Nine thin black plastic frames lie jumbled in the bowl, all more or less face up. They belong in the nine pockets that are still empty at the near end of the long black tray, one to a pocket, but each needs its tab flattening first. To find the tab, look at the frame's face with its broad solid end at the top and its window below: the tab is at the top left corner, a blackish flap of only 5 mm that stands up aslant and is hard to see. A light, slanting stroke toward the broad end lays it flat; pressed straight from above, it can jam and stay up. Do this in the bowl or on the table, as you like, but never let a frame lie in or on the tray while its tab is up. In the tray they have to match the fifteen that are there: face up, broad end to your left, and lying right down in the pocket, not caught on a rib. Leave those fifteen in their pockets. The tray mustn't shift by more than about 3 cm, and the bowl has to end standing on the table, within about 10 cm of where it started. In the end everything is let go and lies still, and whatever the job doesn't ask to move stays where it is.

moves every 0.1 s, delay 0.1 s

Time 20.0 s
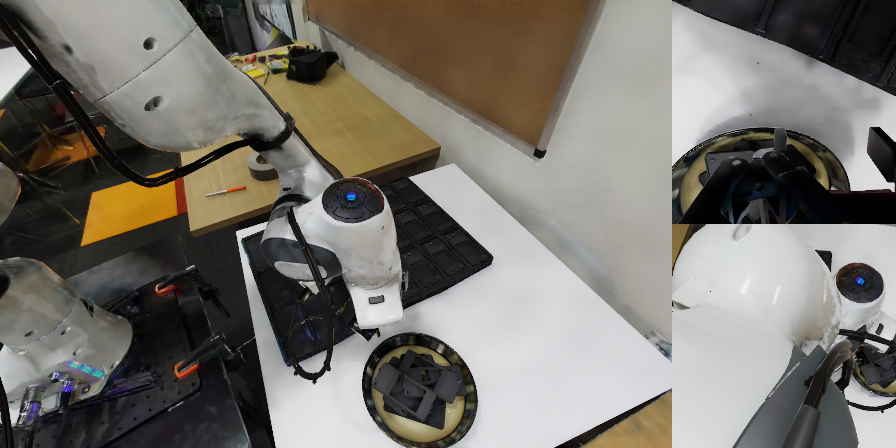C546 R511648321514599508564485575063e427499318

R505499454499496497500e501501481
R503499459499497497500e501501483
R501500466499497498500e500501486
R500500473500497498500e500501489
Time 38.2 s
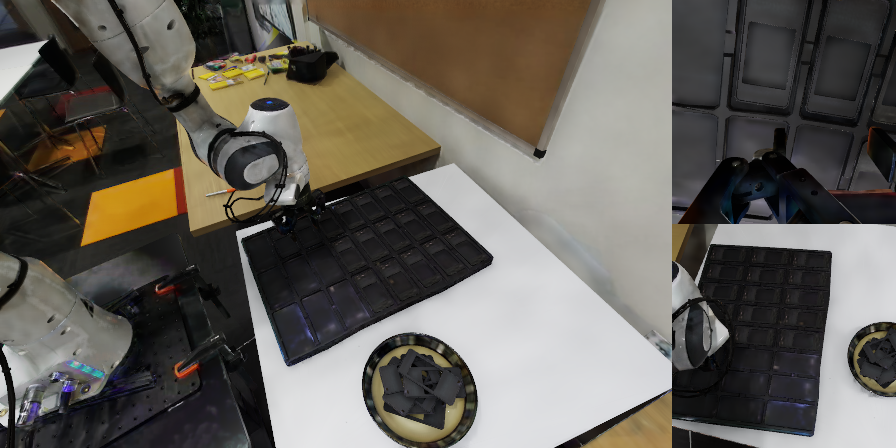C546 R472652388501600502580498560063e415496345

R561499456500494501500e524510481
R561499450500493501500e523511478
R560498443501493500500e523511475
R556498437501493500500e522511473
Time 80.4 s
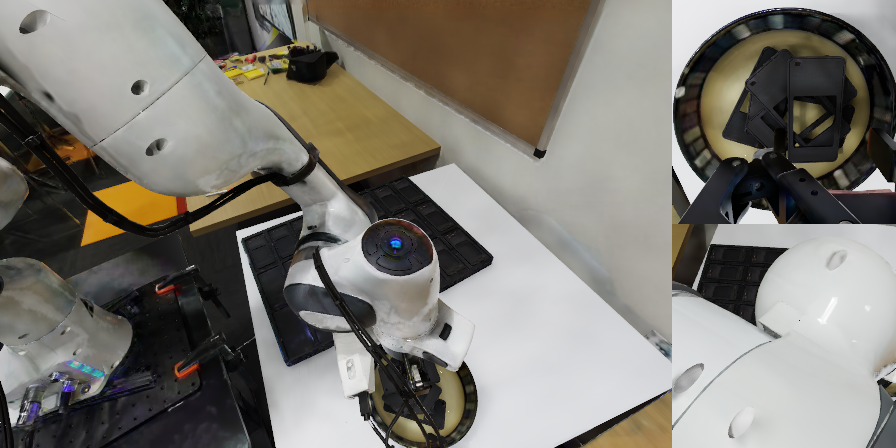C546 R518651306509599504483498599063e433505311

R502531501497500501500
R504526500497501500500
R503515499
R501511498
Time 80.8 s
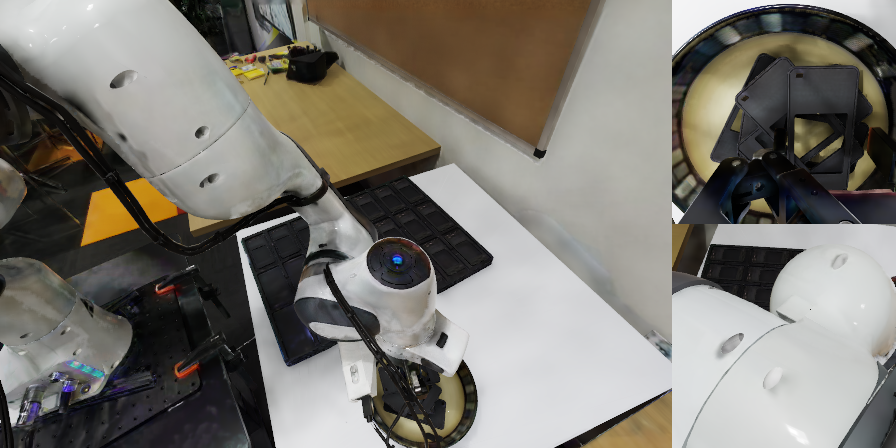C546 R518662307509600501484500599063e437511313

R501506498
R501503499
R500501499499500500472
R500501500499500500472
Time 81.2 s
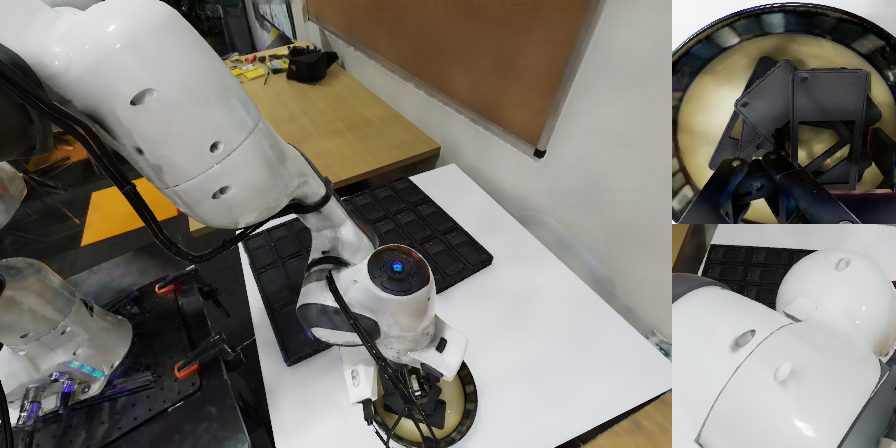C546 R518664307509600501484501599062e439513313

R500501500499500500474
R499501500500500500483
R499501499500500500484
R499500499500500500484
R499496500
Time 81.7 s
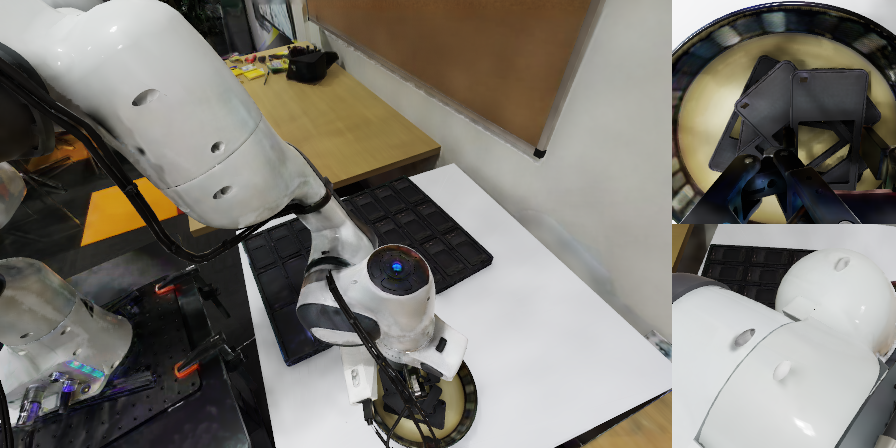C546 R519665306509600500484501599051e439513313

R499491500
R498483500500500503490
R497479500500500506490
R499478500499500507490
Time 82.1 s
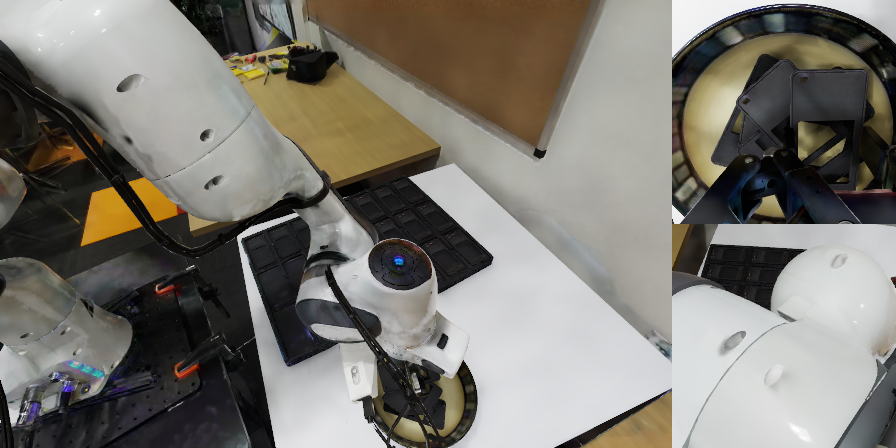C546 R518659307506600501484500599051e437510313

R500479500499500507490
R499489500500500504490
R500495499
R499501498
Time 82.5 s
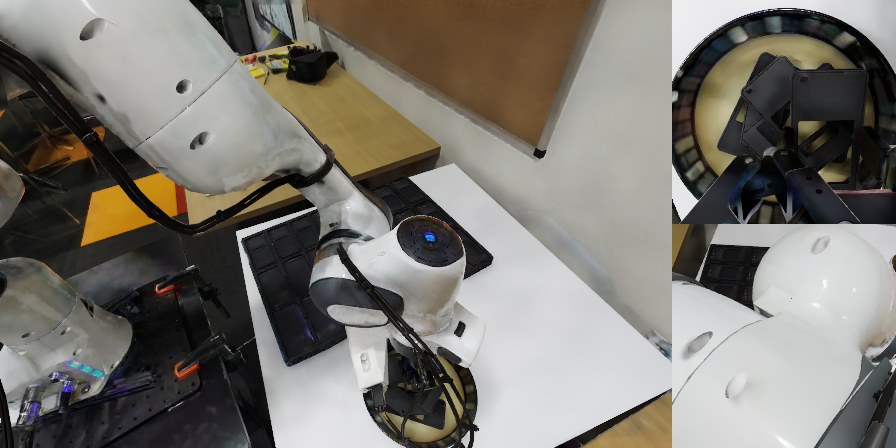C546 R518654306500600500484500599051e435508314

hold
hold
hold
hold
hold
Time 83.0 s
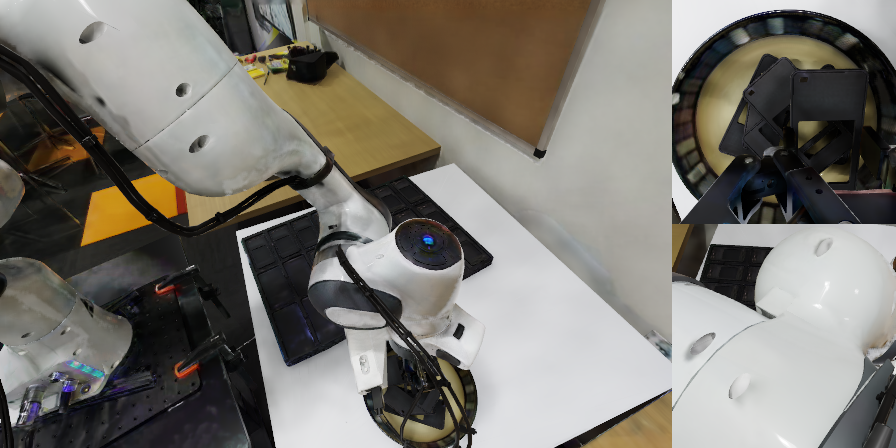C546 R518654306500600500483500599051e435507314

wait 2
R487500497500508500490
R474500495500517500490
R466500493499519500490
R467500494499518500490
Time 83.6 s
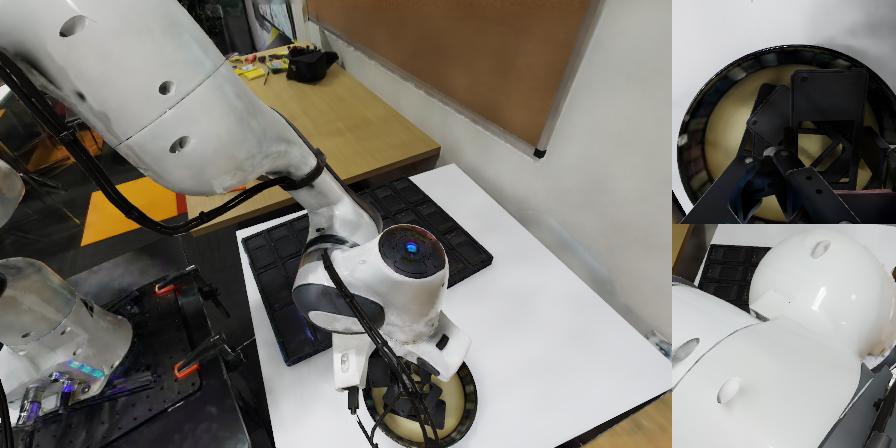C546 R511655305499600501499499600051e433505314

R469500494499519500490
R469501493499519499490
R469501494499519499490
R469502494500519499490
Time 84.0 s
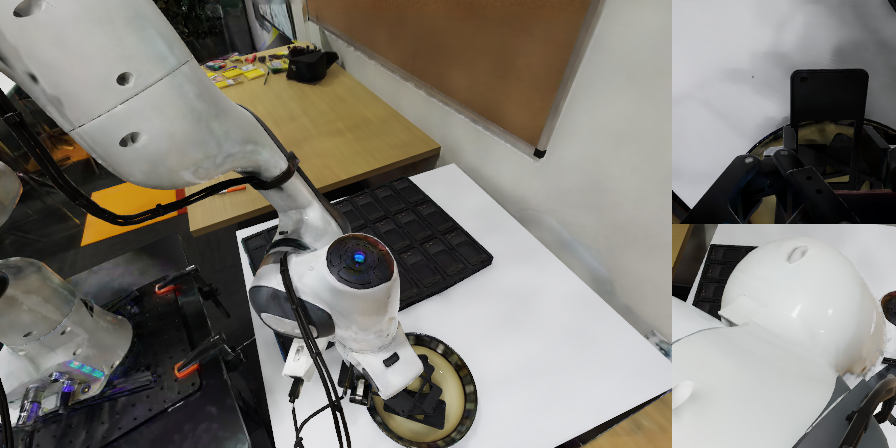C546 R498655302500600500528500596051e428500316

R469502493500519500490
R469502493500519500490
R470503494499518500490
R470504494499518499490
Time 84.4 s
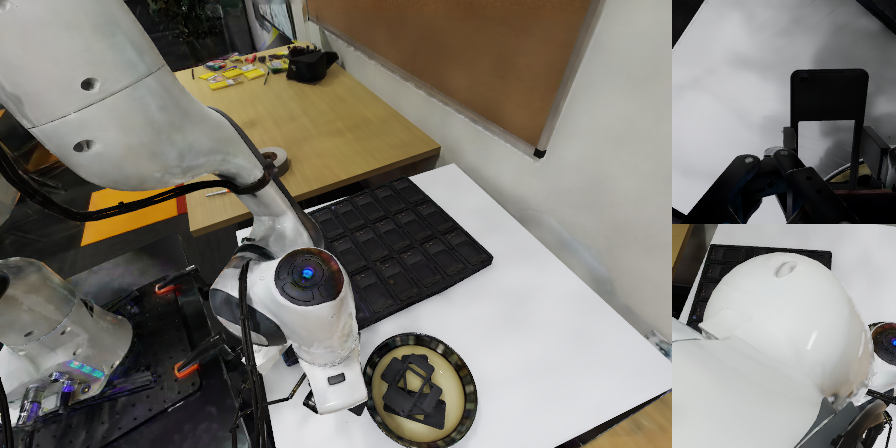C546 R485656300499600501554500584051e425497316

R471509494499519500490
R472513494500519500490
R482522497500519500490
R490529497499519499490
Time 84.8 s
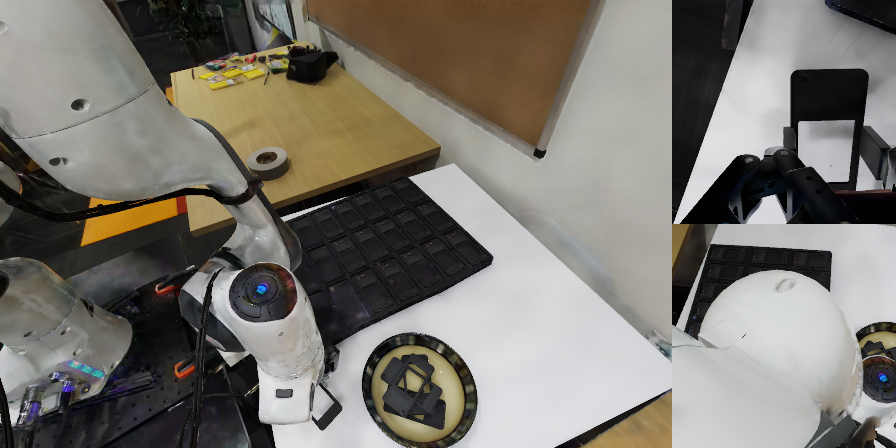C546 R473660297499600501575500566051e425497315

R499529500499518499490
R502525501500518499490
R503515500501511500490
R502512499
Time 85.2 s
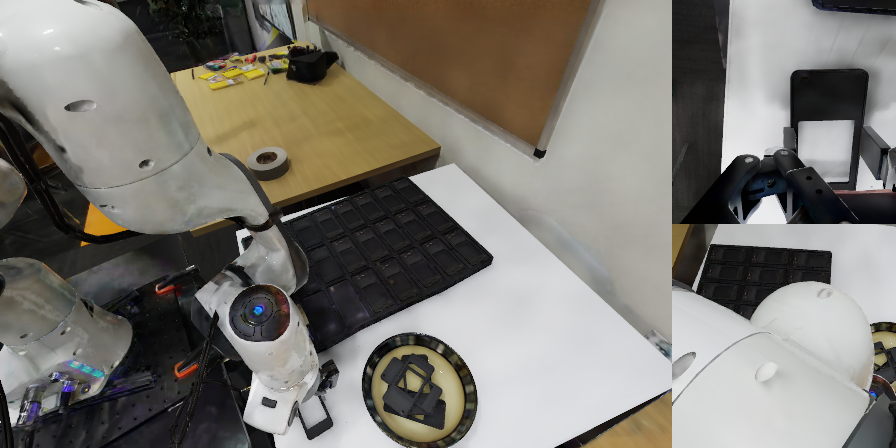C546 R471671297500600500589500545051e432504312

R502507500
R502506501
R501503499499500499514
R501502499499500499512
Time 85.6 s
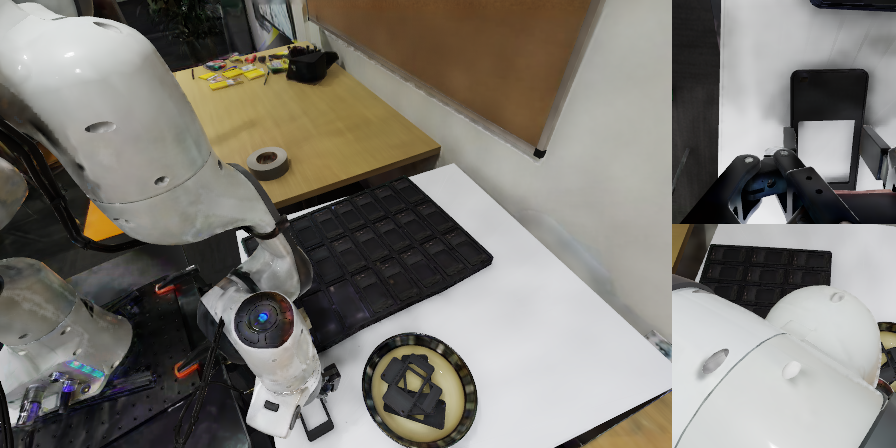C546 R471673297500600500590500544051e434507311

R501501500500500500512
R501501500500500500505
R501496500
R501491499
